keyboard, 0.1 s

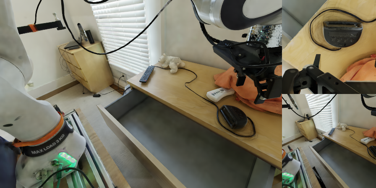R 319 282 295, 14 99 0, 4 0 100, 88. Camera 420, -8 62 78, 99 13 0

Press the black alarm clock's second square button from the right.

> r1
